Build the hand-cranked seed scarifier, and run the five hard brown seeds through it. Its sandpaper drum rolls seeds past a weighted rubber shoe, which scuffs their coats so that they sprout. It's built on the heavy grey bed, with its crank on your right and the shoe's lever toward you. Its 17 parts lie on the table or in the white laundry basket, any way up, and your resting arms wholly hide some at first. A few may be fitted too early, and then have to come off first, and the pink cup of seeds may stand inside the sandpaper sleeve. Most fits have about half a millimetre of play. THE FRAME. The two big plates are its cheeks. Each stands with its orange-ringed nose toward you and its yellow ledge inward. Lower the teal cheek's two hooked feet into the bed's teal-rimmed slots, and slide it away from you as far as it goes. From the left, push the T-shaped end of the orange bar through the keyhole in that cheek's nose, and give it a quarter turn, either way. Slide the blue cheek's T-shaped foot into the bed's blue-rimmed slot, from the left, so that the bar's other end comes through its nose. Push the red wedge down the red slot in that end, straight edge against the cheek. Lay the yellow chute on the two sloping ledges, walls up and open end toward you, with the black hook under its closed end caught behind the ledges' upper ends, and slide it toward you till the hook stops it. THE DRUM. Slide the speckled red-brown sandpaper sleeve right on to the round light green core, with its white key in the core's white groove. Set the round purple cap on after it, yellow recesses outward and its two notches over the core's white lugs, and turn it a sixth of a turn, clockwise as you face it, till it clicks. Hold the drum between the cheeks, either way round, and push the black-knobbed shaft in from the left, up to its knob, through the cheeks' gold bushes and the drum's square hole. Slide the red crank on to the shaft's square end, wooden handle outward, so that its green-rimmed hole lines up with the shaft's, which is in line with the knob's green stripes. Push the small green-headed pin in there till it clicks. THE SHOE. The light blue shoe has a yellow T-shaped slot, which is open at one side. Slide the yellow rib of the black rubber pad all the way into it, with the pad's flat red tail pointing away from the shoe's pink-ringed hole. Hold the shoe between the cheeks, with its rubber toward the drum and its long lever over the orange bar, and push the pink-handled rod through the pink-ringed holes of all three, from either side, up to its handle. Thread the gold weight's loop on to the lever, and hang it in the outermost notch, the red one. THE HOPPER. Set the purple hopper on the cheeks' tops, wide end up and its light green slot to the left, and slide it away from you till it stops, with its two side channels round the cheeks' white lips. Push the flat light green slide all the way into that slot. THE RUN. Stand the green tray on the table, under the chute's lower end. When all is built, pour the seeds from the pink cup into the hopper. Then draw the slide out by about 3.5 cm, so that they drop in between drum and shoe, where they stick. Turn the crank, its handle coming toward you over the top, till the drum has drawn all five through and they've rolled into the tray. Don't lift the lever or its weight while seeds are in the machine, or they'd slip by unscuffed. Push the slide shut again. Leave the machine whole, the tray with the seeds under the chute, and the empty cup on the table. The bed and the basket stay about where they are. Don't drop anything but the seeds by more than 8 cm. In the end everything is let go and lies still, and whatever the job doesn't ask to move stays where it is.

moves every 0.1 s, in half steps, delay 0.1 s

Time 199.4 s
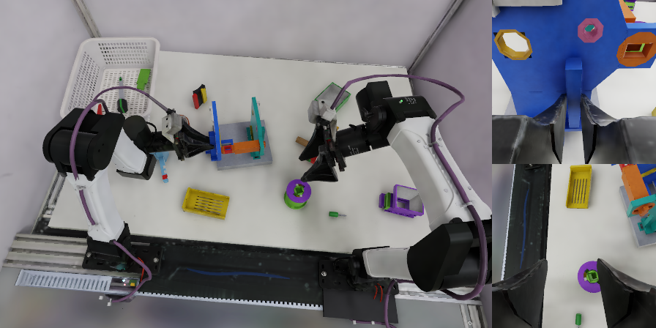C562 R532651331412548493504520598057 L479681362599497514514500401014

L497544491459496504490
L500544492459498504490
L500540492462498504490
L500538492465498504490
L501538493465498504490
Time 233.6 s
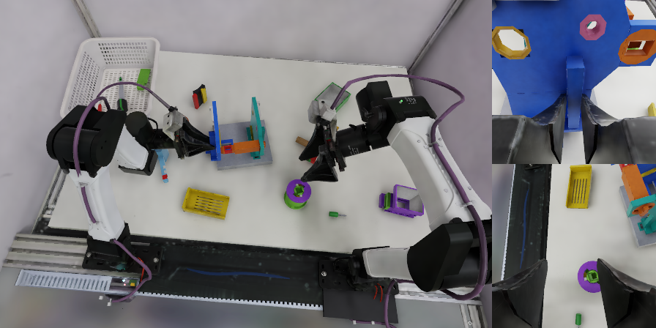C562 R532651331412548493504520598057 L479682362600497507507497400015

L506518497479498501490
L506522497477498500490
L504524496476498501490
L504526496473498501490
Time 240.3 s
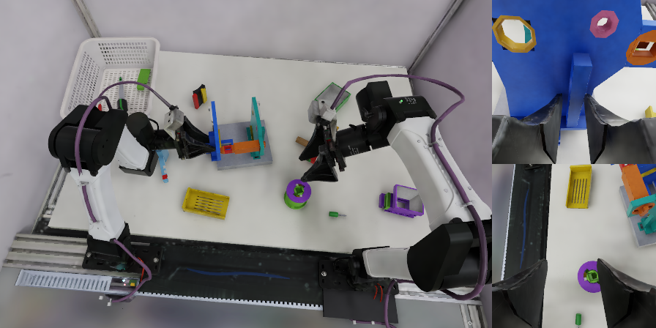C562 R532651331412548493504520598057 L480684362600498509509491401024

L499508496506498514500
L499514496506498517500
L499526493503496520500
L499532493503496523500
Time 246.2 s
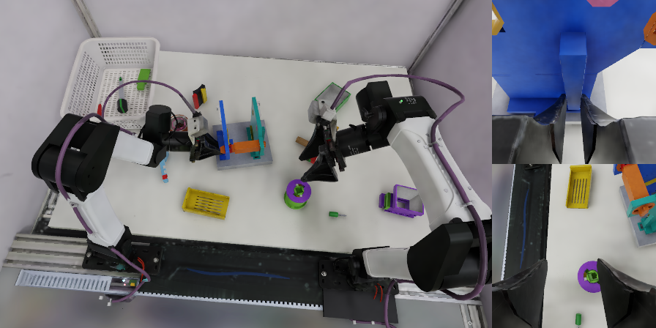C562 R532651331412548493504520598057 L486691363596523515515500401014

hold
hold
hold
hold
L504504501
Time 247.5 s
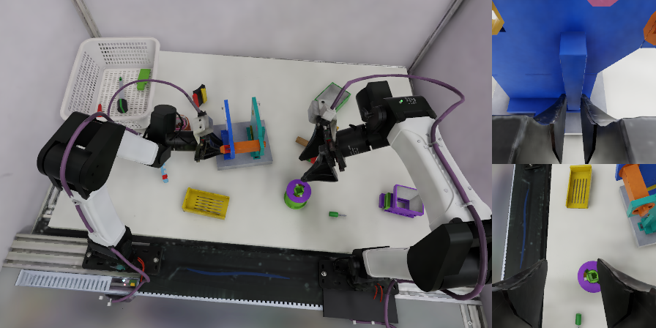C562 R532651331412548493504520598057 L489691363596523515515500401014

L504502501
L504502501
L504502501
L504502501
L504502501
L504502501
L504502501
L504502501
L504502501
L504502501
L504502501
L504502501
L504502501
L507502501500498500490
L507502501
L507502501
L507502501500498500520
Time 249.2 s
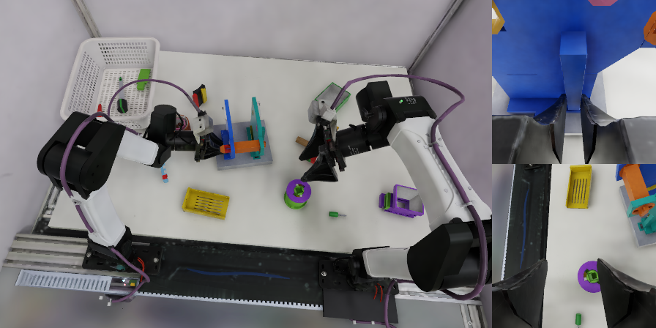C562 R532651331412548493504520598057 L489691363596523515516499401014

L507502501500498500520
L504502501500498500518
L497498508
L497498508506498500500
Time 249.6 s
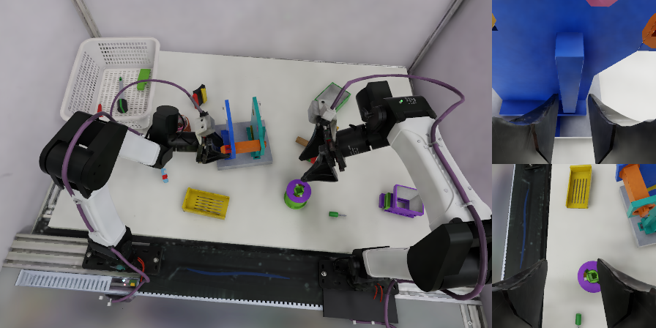C562 R532651331412548493504520598057 L490691363596523514515496401032

L497498508506498500500
L499498507506498500500
L484494507506498500500
L472492505506498500500
L460490502506498500500
L458488497
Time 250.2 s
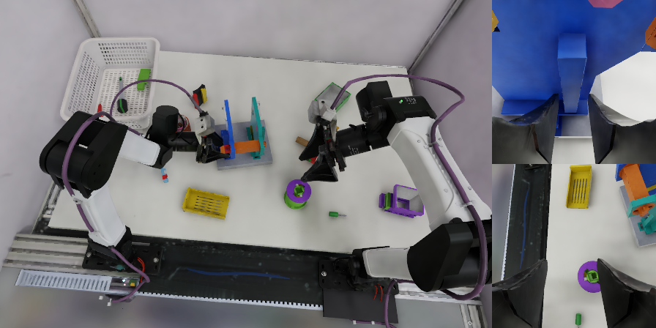C562 R532651331412548493504520598057 L489691364596523516517498401032

L459486487
L466490474497506500500
L472496474497506500500
L471500476494504500500
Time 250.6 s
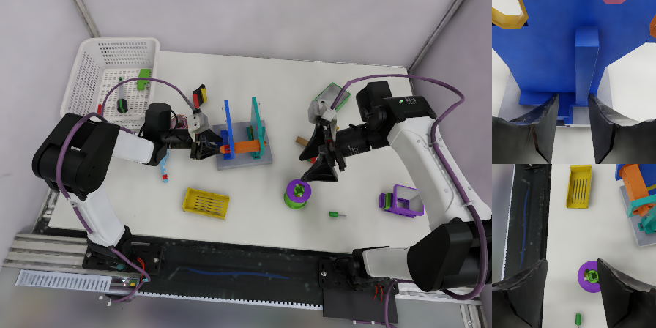C562 R532651331412548493504520598057 L485689365596522517518502402032

L471502476494504500500
L471500470492504500500
L472500466492506500500
L478502466490506498500
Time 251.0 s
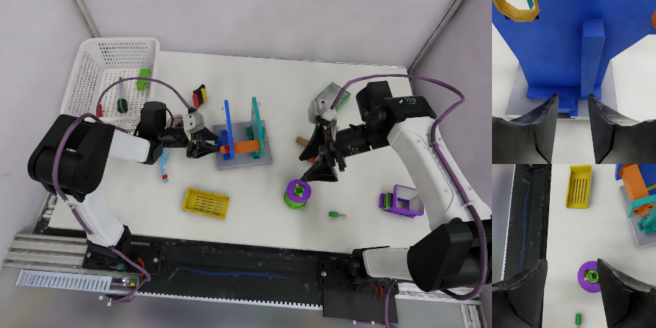C562 R532651331412548493504520598057 L482688366596523519519504402032

L483504466490506498500
L488508465489506497500
L489508466487506498500
L490506467490506498500
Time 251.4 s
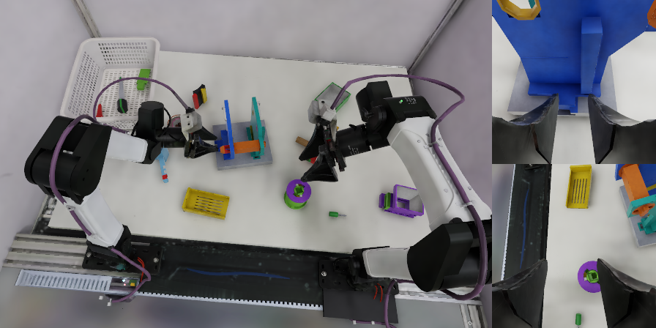C562 R532651331412548493504520598057 L481689366596523519519504402032

L490504470490506498500
L490504473492506500500
L493502482493504499500
L497502489
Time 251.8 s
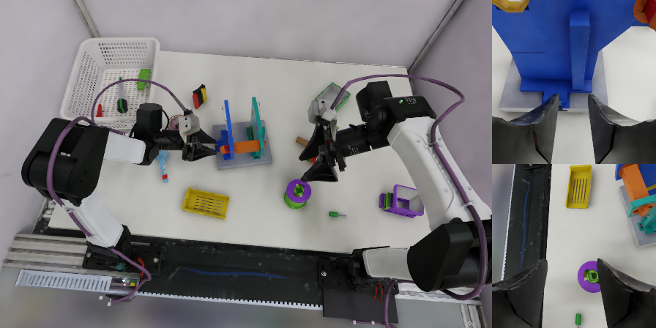C562 R532651331412548493504520598057 L480688363596523516516500401032

L500504494
hold
hold
hold
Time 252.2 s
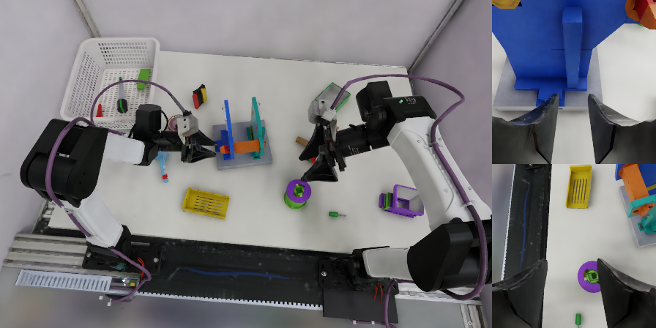C562 R532651331412548493504520598057 L480689362596522515516499401032

L487488515499490501500
L473476529497480503500
L449454548497464506511
L432438564496452507511
L419430569494442508523
L413430569491440508516
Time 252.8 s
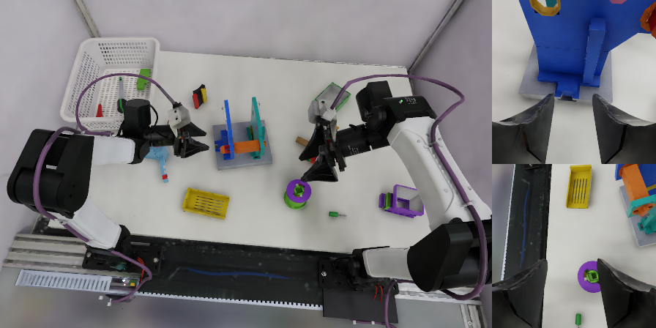C562 R532651331412548493504520598057 L473682366593523528529500404045

L410432566490438507526
L408430563491436506516
L405434557490434504522
L402438554491434503512
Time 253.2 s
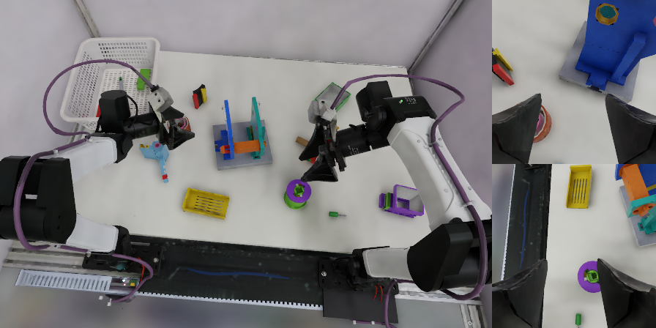C562 R532651331412548493504520598057 L459671374580527554556499417075

L401444553493434501509
L398450553494434503500
L425464540496450501500
L423466542499450501500
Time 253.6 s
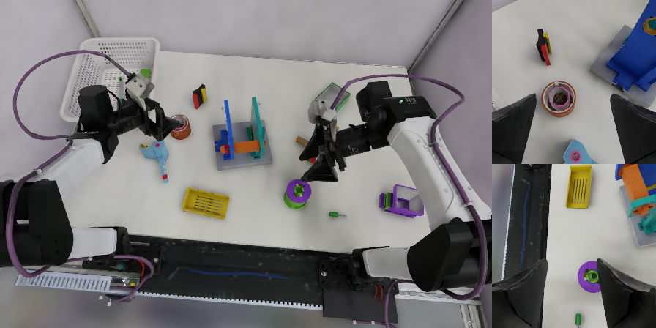C562 R532651331412548493504520598057 L448666378565530570574497433084

L418468545499446501500
L401470553501438501500
L391470557503434503500
L389474558506432503500
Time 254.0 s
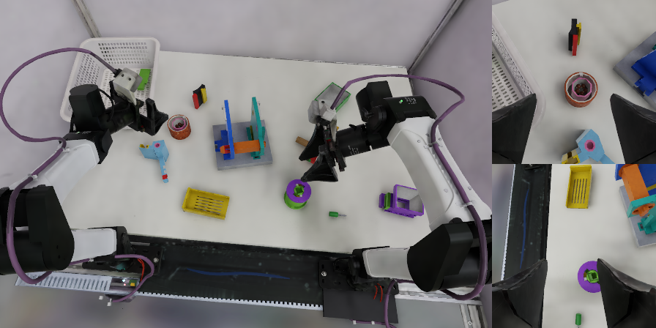C562 R532651331412548493504520598057 L437666382545535582588496454084

L386476561507432504500
L383478561508432503500
L385482560510432504500
L408474551513446504500
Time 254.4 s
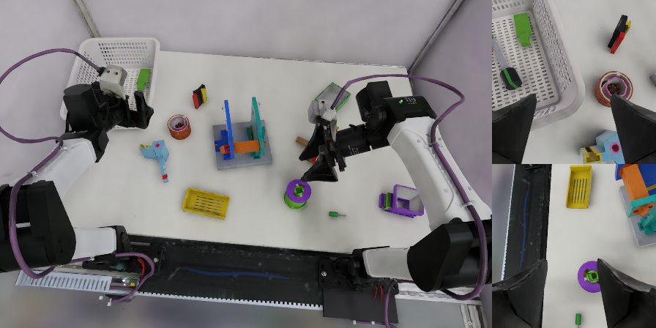C562 R532651331412548493504520598057 L424670387520539590598496479084

L416468546516450504500
L422466543517454503500
L422466540517456503500
L437466536517464503500
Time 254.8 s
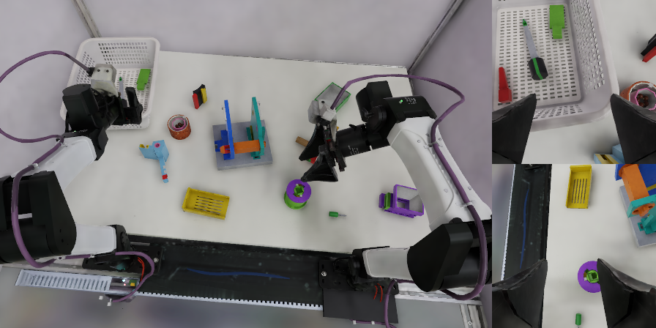C562 R532651331412548493504520598057 L415672389504540592600498497084

L443464533517468503500
L447464532517470503500
L449466531516472504500
L452468528514472503500
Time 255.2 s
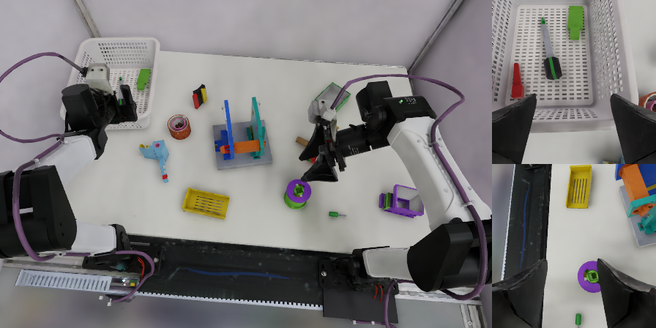C562 R532651331412548493504520598057 L411672391495539592600499506084

L459464526514476503500
L460464528516478502500
L459464526517478503500
L457464528517476503500
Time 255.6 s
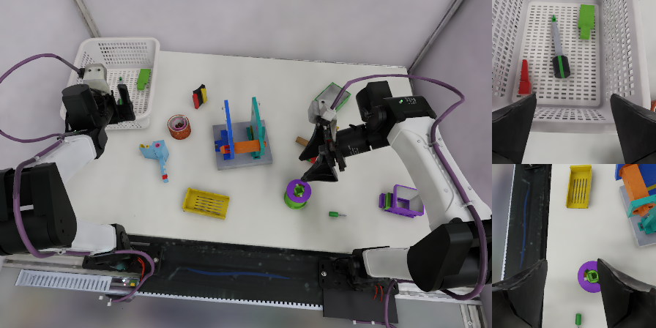C562 R532651331412548493504520598057 L408673391490539591599499511084

L462464527517478503500
L466464525514482503500
L471464525514484503500
L474464522514486503500
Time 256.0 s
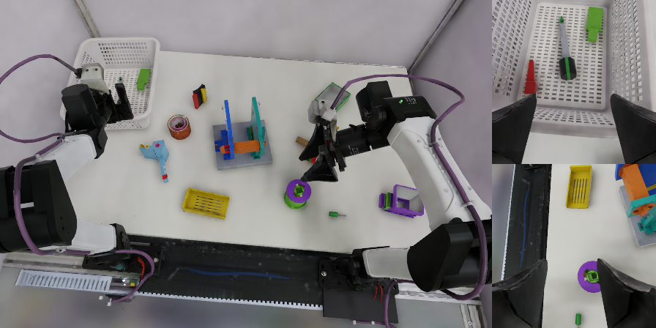C562 R532651331412548493504520598057 L406673391486539591599500515084

L476464524514486503500
L479464524516488502500
L480466522513490502500
L486470517510494502500
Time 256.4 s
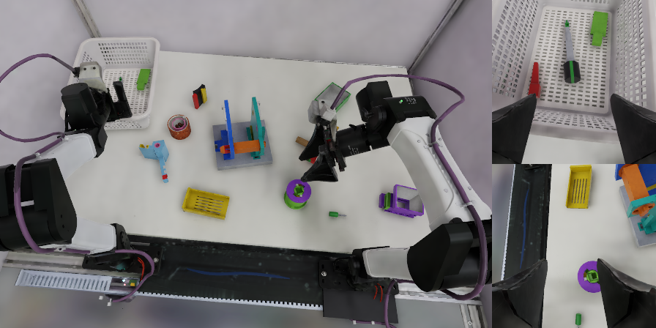C562 R532651331412548493504520598057 L404671393483536592598500519084

L491482508507496501500
L497494503
L501504499
L503508497
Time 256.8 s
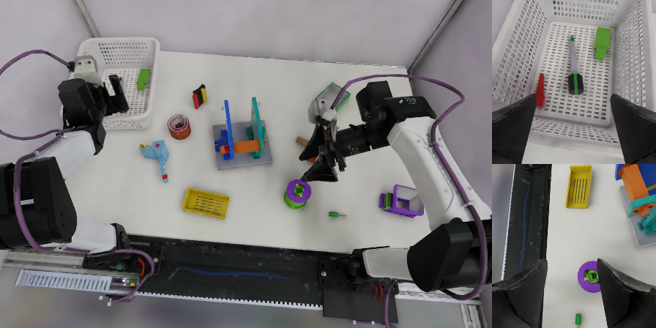C562 R532651331412548493504520598057 L403667395480531593598500521084

L504510496
L504510496
L504510496
L504510496
L504510496
L503510497
L503508497
L496514501489500500500
L489518508480500500500
L477526514466502497500
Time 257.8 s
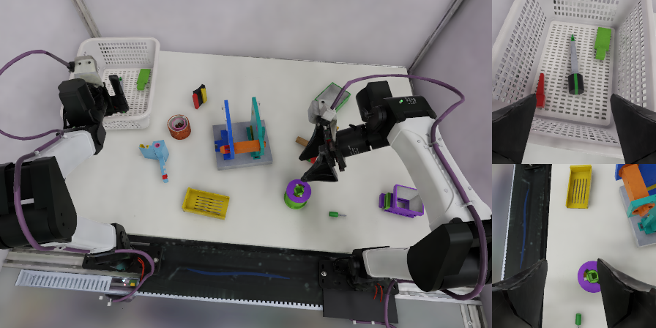C562 R532651331412548493504520598057 L403670395480535592598500521084

L467522518458502497500
L463522511452504497490
L470532498446506494490
L476540487441508491484
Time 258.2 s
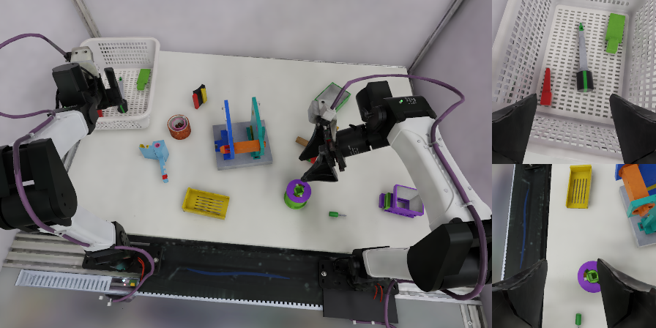C562 R532651331412548493504520598057 L396672399480551583597502523075

L478540480438510488491
L478536477438510488485
L479534473438510488490
L480534472436510487490
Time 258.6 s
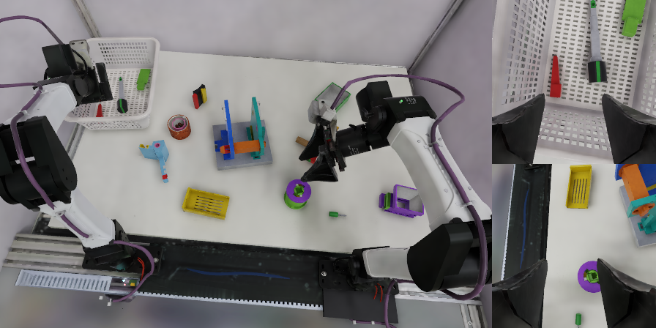C562 R532651331412548493504520598057 L391676401483572568598503521058

L480534469436510487500
L482534462435510485500
L483534455435510485500
L489532446436510487500
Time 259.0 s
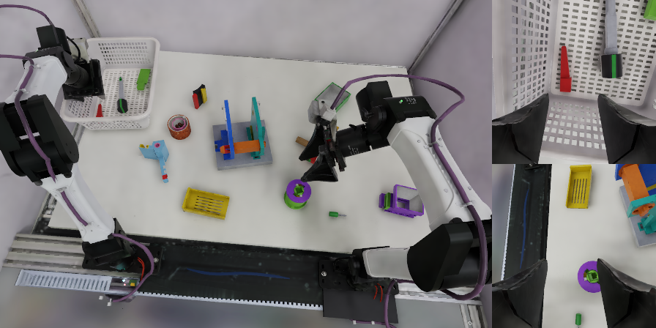C562 R532651331412548493504520598057 L386680402488587547598503519055

L492530441438510485500
L498532441449508488500
L499532448460506491500
L500528452472506494500
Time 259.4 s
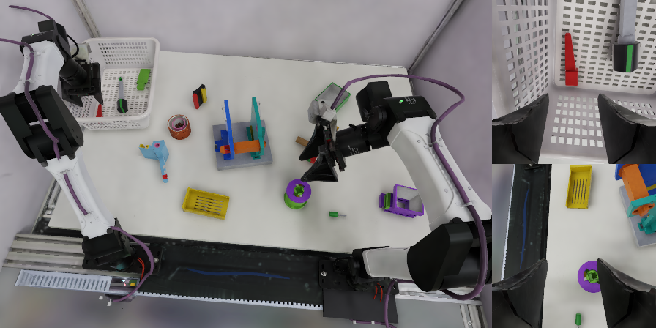C562 R532651331412548493504520598057 L384687399494596527599501516055

L499518467482506496500
L496506479489504497500
L496504484492504500500
L496506487493504499500
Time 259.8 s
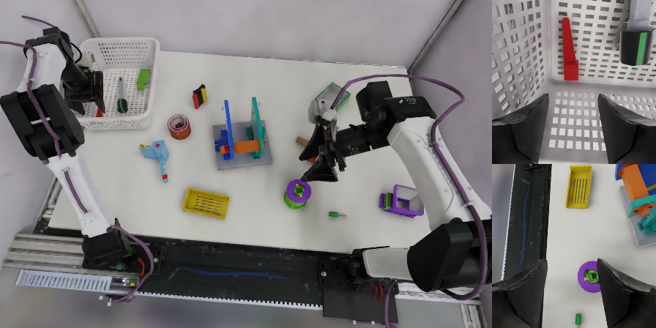C562 R532651331412548493504520598057 L384690396496598522599501515055

L497510489493504499500
L499514490493504499500
L497514491494504500500
L497510491
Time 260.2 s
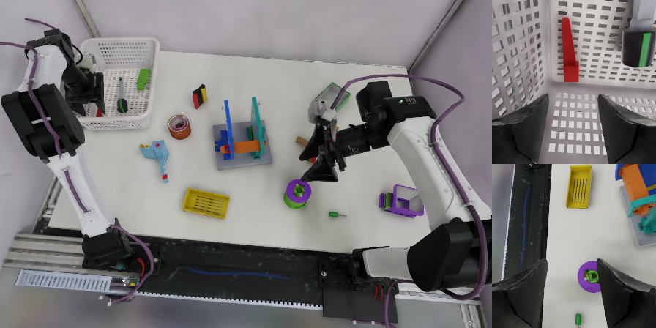C562 R532651331412548493504520598057 L384692396496598520599501515055

L497506491
L499506487494504500500
L500506486493504499500
L500506486493504499500
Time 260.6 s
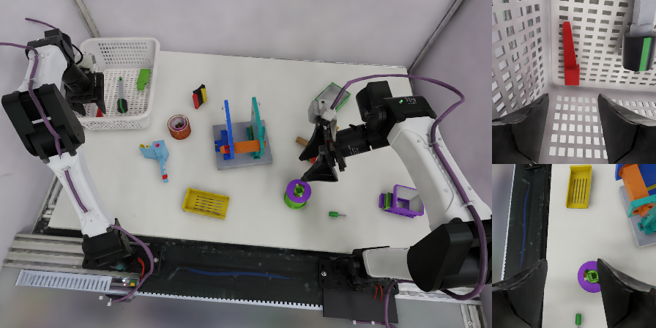C562 R532651331412548493504520598057 L384692397496598522599501515055

L500506486493504499500
L500506486493502499500
L500504486493502499500
L502502487
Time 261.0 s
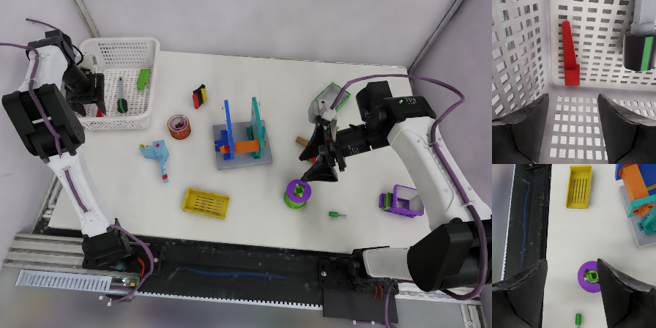C562 R532651331412548493504520598057 L384692396496598520599501513055

L500500492
L499498496
hold
L500496503
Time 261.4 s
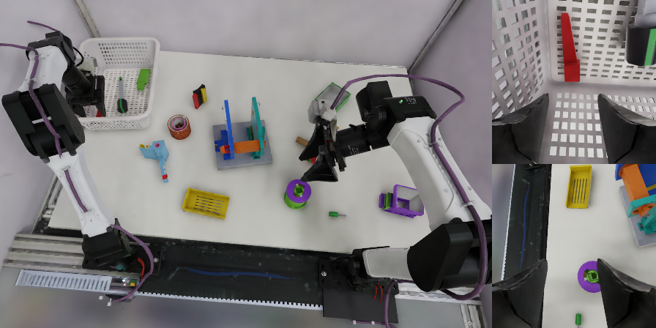C562 R532651331412548493504520598057 L384693395497598518599501513055

L499496504
L499496504
L500496506
L500496506
L500496506
L499496504
L500496503
hold
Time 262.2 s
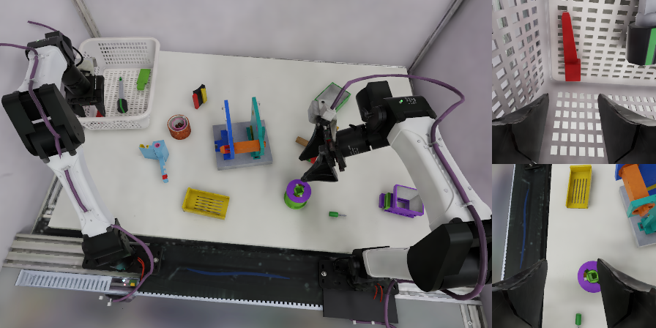C562 R532651331412548493504520598057 L384692395497598518599501513055

hold
hold
L500512506503498500479
L500526508503498500479
L500538511503498500485
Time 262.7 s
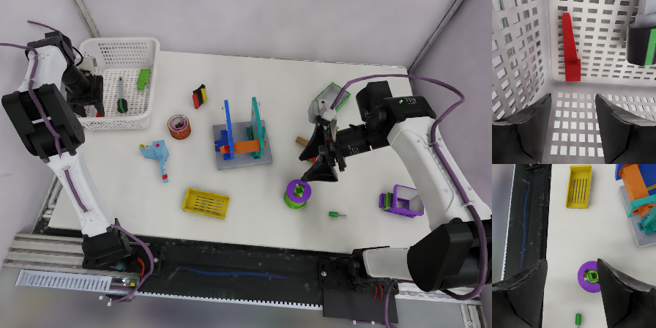C562 R532651331412548493504520598057 L384692396497598519599501513035

L501548510
L504554504
L504552501
L506546500
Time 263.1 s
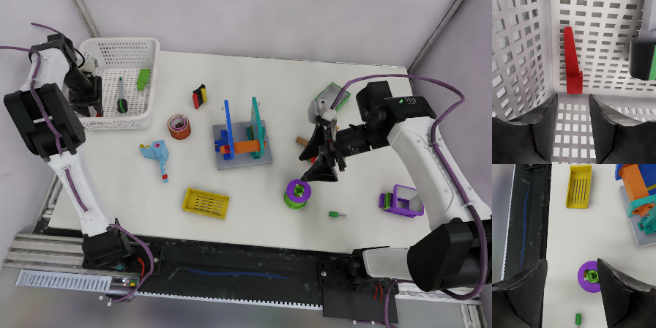C562 R532651331412548493504520598057 L383697397496598520599501513034

L506540500
L507532499
L506526497
L507522496
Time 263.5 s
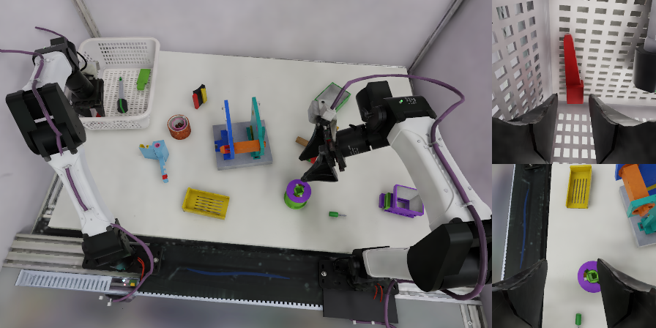C562 R532651331412548493504520598057 L383699398496598521599501513034

L509520494
L509520494
L507520493
L507518493
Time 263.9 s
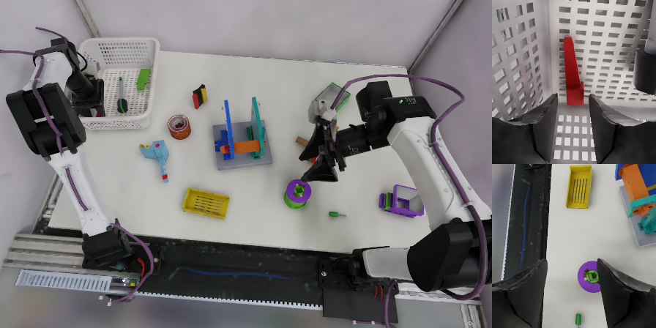C562 R532651331412548493504520598057 L383700398496598520599501513034

L507514496
L506506500500500500465
L503500500500500500465
L500498500500500500478
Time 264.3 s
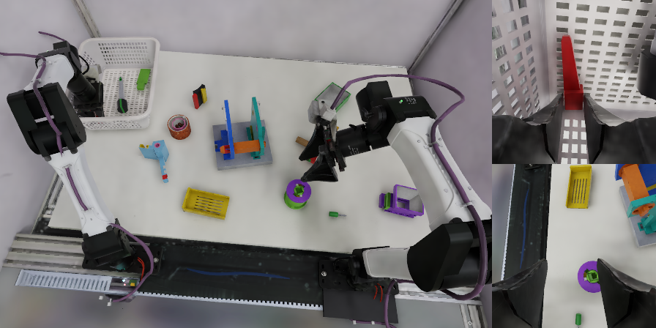C562 R532651331412548493504520598057 L383702397496598519599501514019

L500498500500500500481
L500498500500500500481
L500498500500500500481
L500484500
L500472500
L500450500
L500430500
L499424504
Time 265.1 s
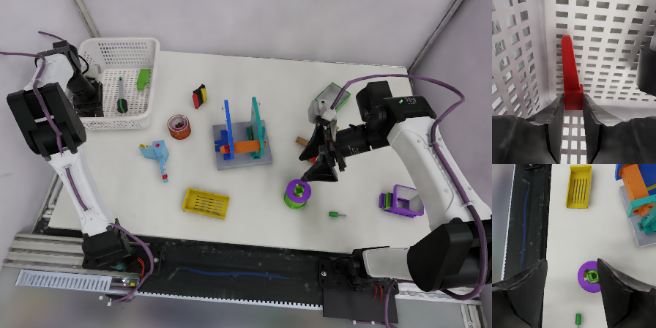C562 R532651331412548493504520598057 L384699397497598518599501514019

L500430500
L503450494
L501464493
L501470496
